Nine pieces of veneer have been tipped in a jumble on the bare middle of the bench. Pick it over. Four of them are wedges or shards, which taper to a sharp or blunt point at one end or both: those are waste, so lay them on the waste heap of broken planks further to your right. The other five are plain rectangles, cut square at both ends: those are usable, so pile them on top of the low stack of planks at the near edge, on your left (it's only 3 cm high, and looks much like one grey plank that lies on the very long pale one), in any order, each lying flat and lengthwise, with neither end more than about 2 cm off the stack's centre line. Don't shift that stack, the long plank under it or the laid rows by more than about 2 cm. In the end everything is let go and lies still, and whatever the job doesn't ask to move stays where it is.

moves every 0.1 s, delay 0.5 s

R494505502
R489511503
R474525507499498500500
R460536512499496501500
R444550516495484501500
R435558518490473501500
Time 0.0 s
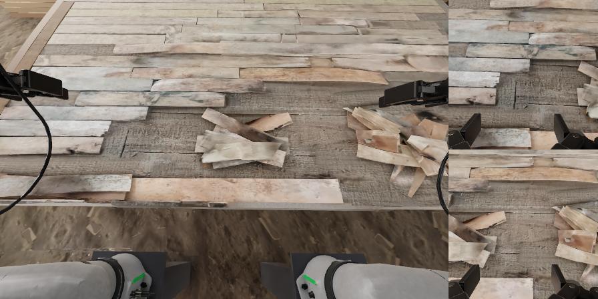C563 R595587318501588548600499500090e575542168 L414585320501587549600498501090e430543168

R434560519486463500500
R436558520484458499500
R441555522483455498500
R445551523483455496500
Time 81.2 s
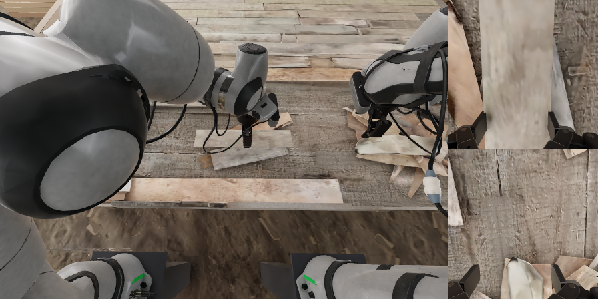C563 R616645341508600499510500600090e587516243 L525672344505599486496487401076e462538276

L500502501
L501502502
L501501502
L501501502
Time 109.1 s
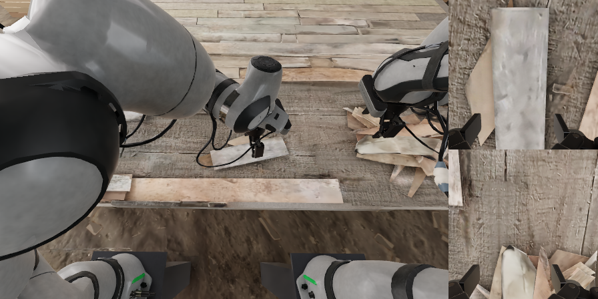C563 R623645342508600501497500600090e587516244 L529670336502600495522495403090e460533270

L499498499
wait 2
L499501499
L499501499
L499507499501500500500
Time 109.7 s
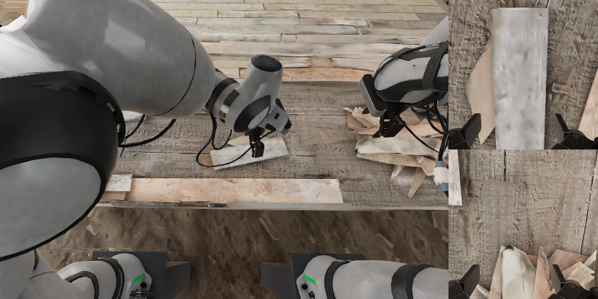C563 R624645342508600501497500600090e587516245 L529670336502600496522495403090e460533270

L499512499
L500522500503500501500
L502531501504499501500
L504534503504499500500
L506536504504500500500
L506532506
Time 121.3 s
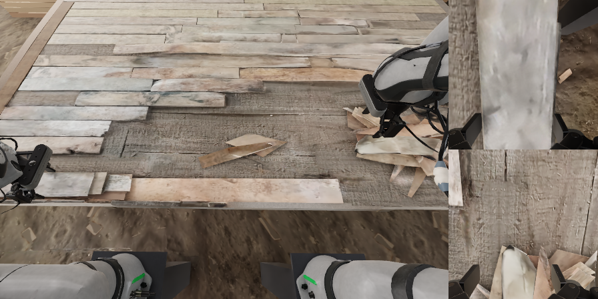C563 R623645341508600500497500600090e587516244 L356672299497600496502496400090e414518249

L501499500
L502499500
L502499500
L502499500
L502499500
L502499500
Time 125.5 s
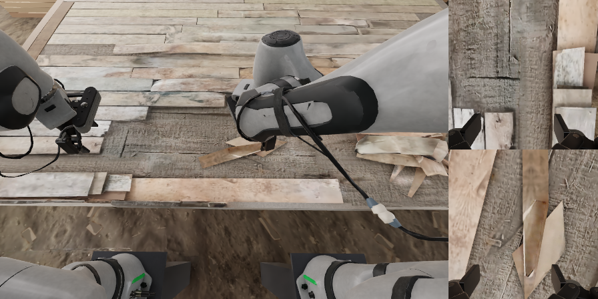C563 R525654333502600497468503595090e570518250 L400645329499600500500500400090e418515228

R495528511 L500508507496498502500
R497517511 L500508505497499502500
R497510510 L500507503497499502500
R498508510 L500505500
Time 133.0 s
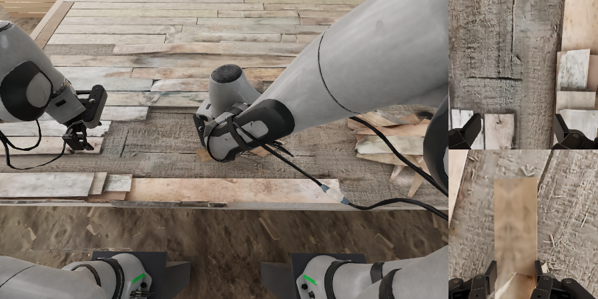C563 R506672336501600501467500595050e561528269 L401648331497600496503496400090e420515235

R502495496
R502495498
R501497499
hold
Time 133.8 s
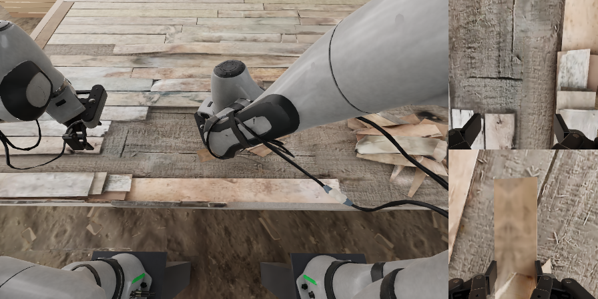C563 R507671334501600498467502594050e563526267 L401647331497600497503497400090e420515235

hold
R499493501
R499485501
R511468503
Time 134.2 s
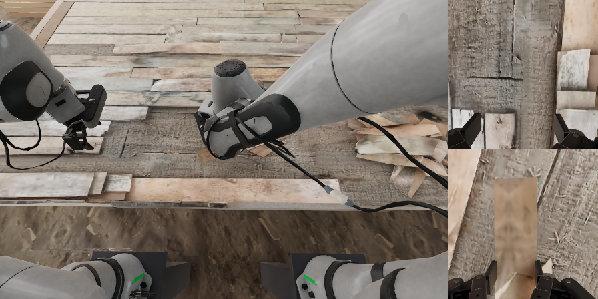C563 R507670334501600498467502594050e563525266 L401647331497600497503497400090e420515235

R522454505
R548456509501501500490
R570465511502502499490
R587481511502503499490
R594493511501504498490
R594499511501504499490
R591500513502505499490
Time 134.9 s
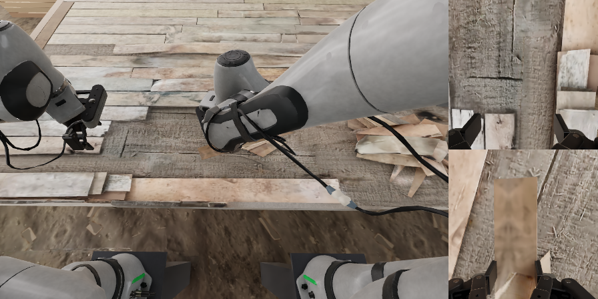C563 R511661335500600497467503594050e566523261 L401647331497600497503497400090e420515235

R588500515502505499490
R588499516503505499490
R588498517503505499490
R589498518504504498490
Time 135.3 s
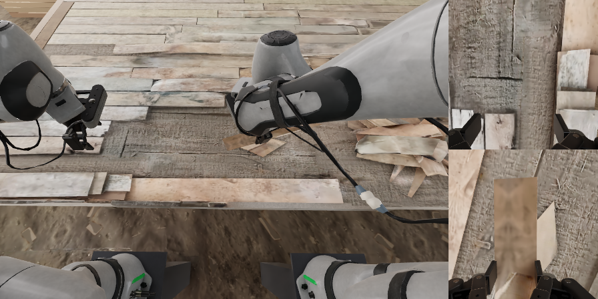C563 R538656339502600497470503595050e573519253 L401647331497600497503497400090e420515235

R590499519504504498490
R591499519503504497490
R592500520503504497490
R593500523502504496490
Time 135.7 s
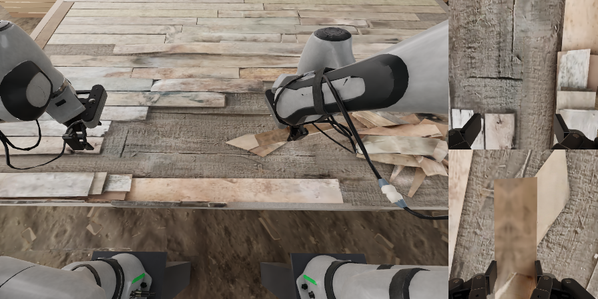C563 R566657342502600497475503597050e578518251 L401647331497600497503497400090e420515235

R594503526502503496490
R595506528501503496490
R597510529500503496490
R598511529499503496490
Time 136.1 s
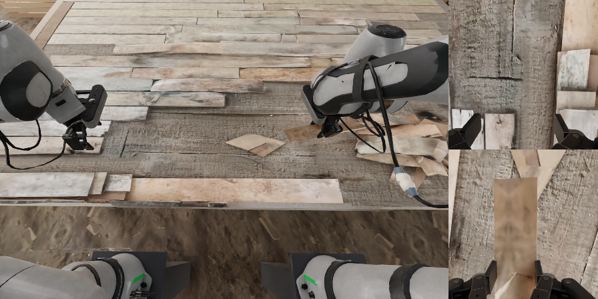C563 R592656345501600499481501598050e583518252 L401647331497600497503497400090e420515235

R597514529499502496490
R595516528498501497490
R581528525
R568539523
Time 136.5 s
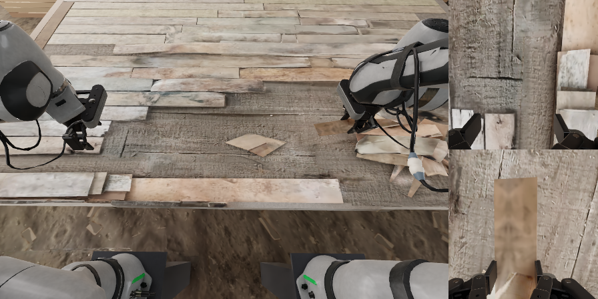C563 R619653349503600502485498599050e588519255 L401647331497600497503497400090e420515235

R546548519
R529552516
R517545515
R510536513
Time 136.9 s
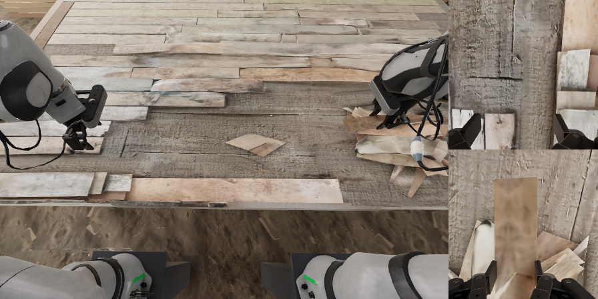C563 R645655354505600503487498599050e595524264 L401647331497600497503497400090e420515235

R508525512
R507517512
R507513511
R507512511
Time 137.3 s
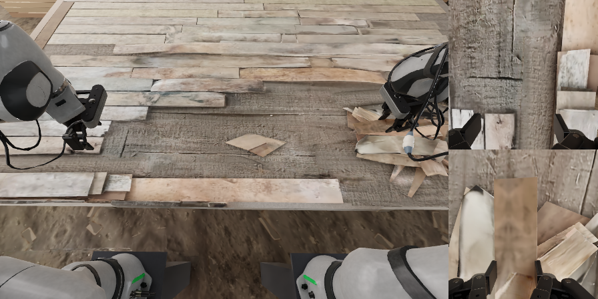C563 R655666355505600500487500599050e601530272 L401647331497600497503497400090e420515235

R507512510
R507513510
R507512510
R507512510
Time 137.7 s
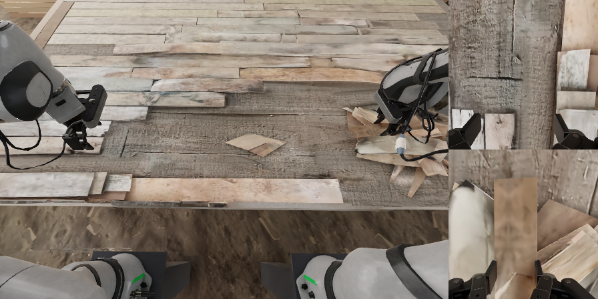C563 R655671356505600500487501599050e603533276 L401647331497600497503497400090e420515235

R507511510
R507511510
R507510509501500499540
R505508506500500499540
R503504504500500500540
R502500501500500500528
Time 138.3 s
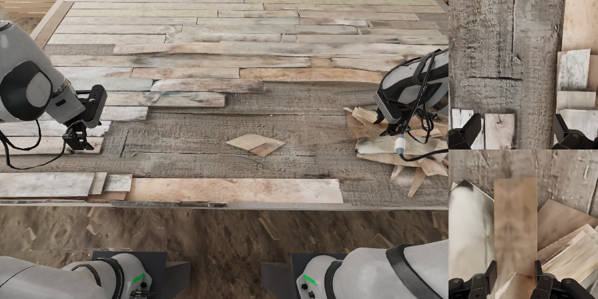C563 R656671356505600500487501599050e603534276 L401647331497600497503497400090e420515235

R500497499500500500515
R499497498
R499497497
R499497497
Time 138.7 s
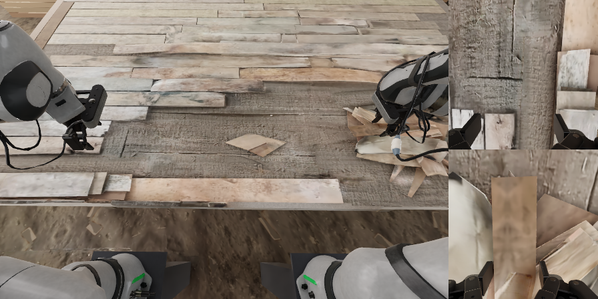C563 R657675359506600501487500599074e604536278 L401647331497600497503497400090e420515235

R498497497
R498497497
R498497497
R498497497
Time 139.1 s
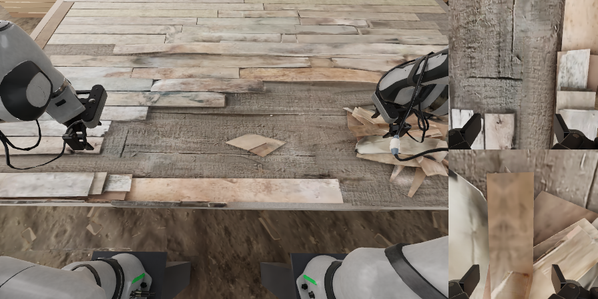C563 R658674359506600501487500599090e604536279 L401647331497600496503496400090e420515235

R498497497
R498498497
R498498497
R498499496
R498500497
R499500498
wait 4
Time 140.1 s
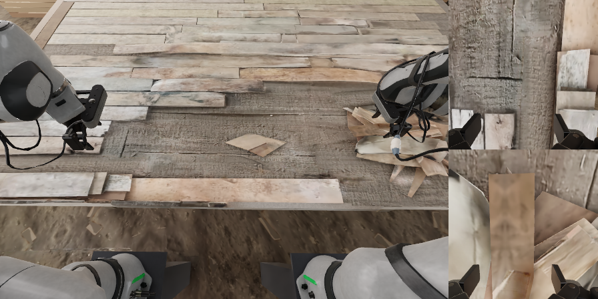C563 R657674359506600501487500599090e604536279 L401647331497600496503496400090e420515235

R500492501
R500484501
R495464500
R490447500
R465445498500502499500
R442449495500504499500
R419470491499508498500
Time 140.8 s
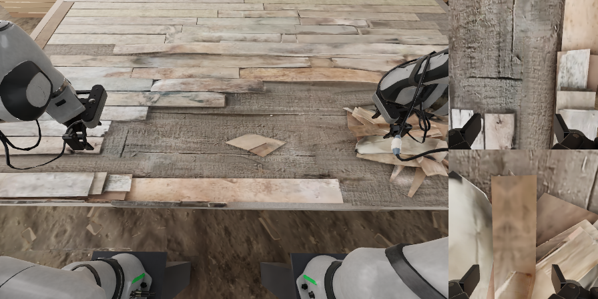C563 R657673358506600501487500599090e603534277 L401647331497600496503496400090e420515235

R407488488499510498500
R405500487498512498500
R408505487499513498500
R413505490500515497500
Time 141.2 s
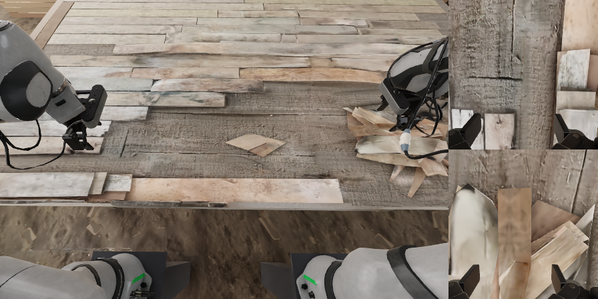C563 R651658359504600501488499599090e599529271 L401647331497600496503496400090e420515235

R415504492500515497500
R415503494501516497500
R414503495501516497500
R414503496502516497500
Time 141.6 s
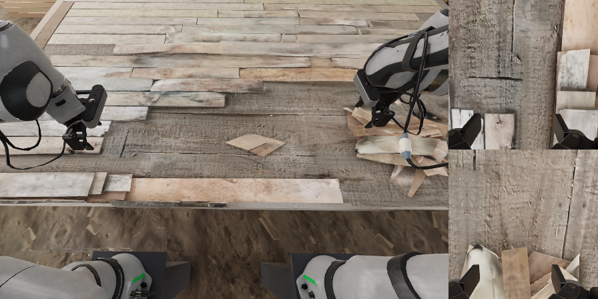C563 R620655356502600498497502600090e590523263 L401647331497600496503496400090e420515235

R414503496502516497500
R414503497502515498500
R414502498502514498500
R414503498502513498500
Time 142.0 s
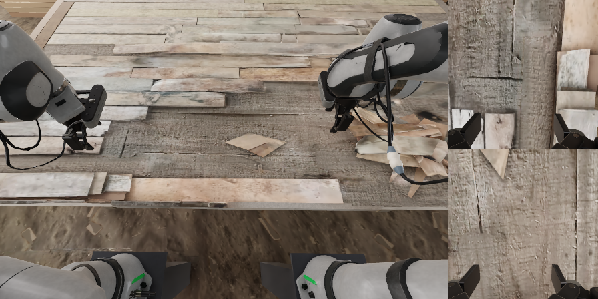C563 R592657353502600496512504599090e583521260 L401647331497600496503496400090e420515235

R412505499501513499500
R418512501501510499500
R423520504500508499500
R444534508500506499500
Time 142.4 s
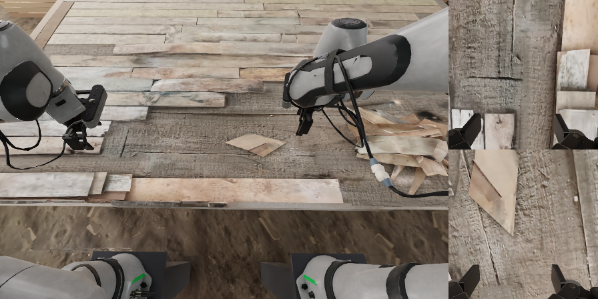C563 R564658350502600495525504597090e578520259 L401647331497600496503496400090e420515235

R461545512500505499500
R480545515501504499500
R491540517501503499500
R495527517502503499500
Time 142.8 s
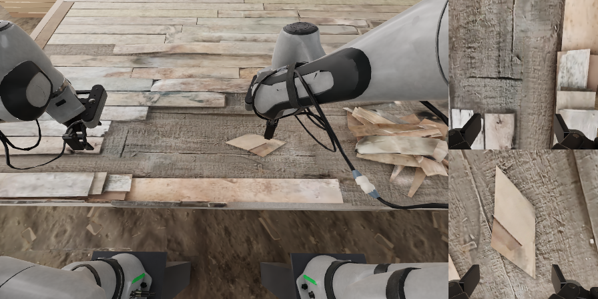C563 R539658345502600496533503594090e572521260 L401647331497600496503497400090e420515235

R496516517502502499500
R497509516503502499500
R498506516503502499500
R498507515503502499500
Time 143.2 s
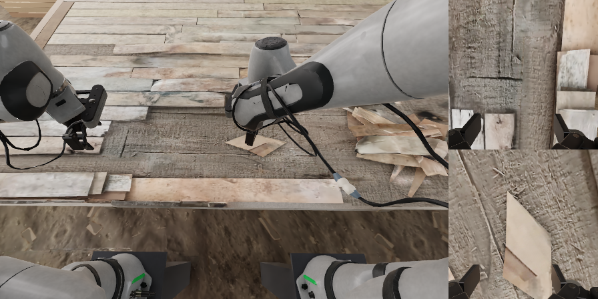C563 R530668344502600494535505594090e569524265 L401647331497600496503497400090e420515235

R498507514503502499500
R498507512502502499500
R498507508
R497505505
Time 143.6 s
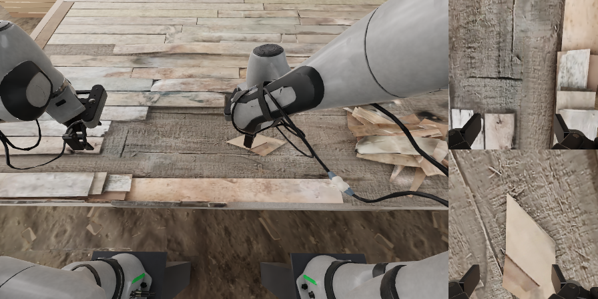C563 R530670344502600493535506593090e568526269 L401647331497600496503496400090e420515235

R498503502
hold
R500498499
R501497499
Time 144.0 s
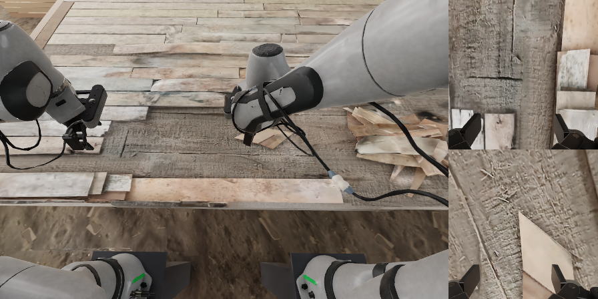C563 R530671347502600495537503593090e568527270 L401647331497600496503496400090e420515235

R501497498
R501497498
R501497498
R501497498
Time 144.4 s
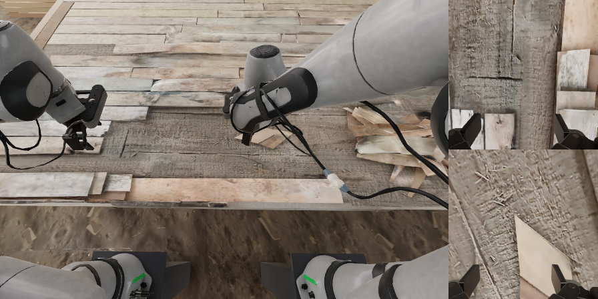C563 R529673348502600495537503593090e567528272 L401647331497600496503496400090e420515235

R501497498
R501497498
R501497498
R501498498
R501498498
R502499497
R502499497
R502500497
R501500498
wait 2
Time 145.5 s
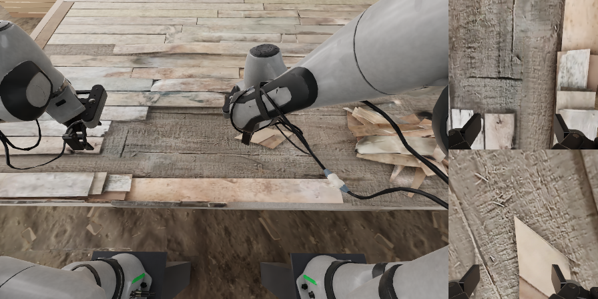C563 R529672349502600496537503593090e567528271 L401647331497600496503496400090e420515235

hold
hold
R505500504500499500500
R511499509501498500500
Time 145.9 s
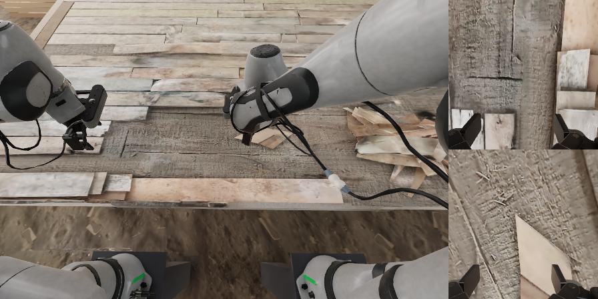C563 R529672348503600496537503593090e567528271 L401647331497600496503496400090e420515235

R520499517502495501500
R527498524502492502500
R526498524502492503500
R521499522502493503500
R510500516502495502500
R502501511501497502500
R497501508501497502500
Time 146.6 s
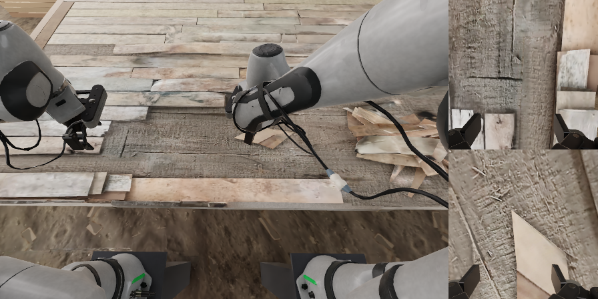C563 R533672350503600496535502594090e568527271 L401647331497600496503496400090e420515235

R496501507501497502500
R496501507501498502500
R497501507
R497502506
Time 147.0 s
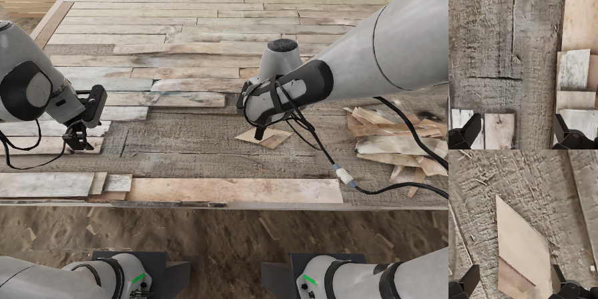C563 R539671354502600498531502595090e571527272 L401647331497600496503496400090e420515235

R498502505
R498503503
R498504502
R497504501
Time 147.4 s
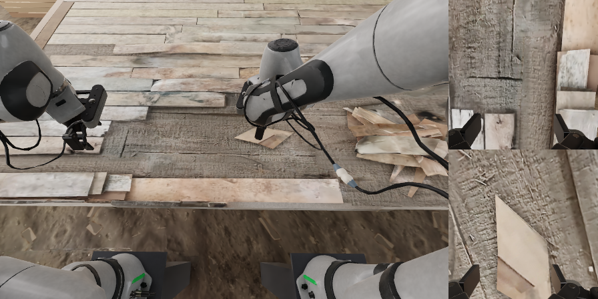C563 R539671354502600498530501595090e571527272 L401647331497600496503496400090e420515235

R497504501
R497504501
R498503501
hold
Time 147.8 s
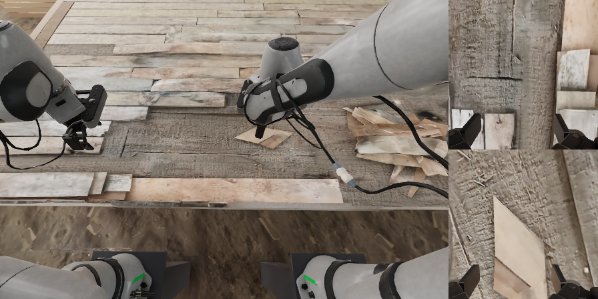C563 R539670355501600499529500596090e571527272 L401647331497600496503496400090e420515235

hold
hold
hold
R500498499
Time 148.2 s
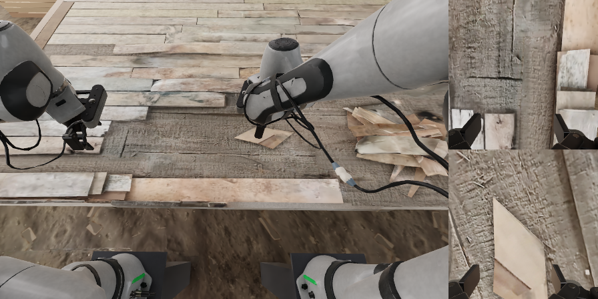C563 R539671356501600499530501596090e571528273 L401647331497600496503496400090e420515235

R500498499
R500498499
R501499499
R501499499
R501499499
R501499499
R501504499500499499500
R501509499499498499500
R501519499498497497500
R501528499498496496500
R501532501498496496500
R501532504499496496500
R501525506500497496500
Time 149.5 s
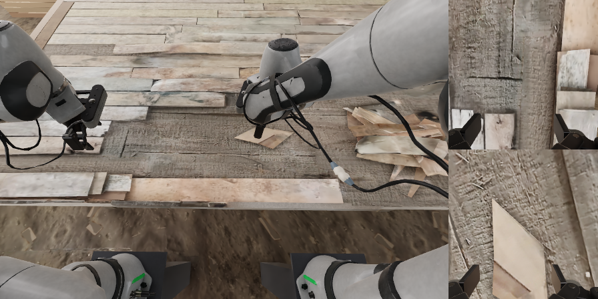C563 R538672356500600498529501596090e571529274 L401647331497600496503496400090e420515235

R502519507501498497500
R502513506501498497500
R503510506502499497500
R504509505502498496500
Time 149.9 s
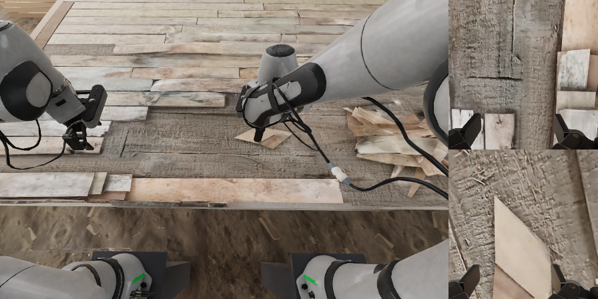C563 R538678354501600495527504596090e570531277 L401647331497600496503496400090e420515235

R504509505502498496500
R504508504501499496500
R503508504501499497500
R503507504501499497500
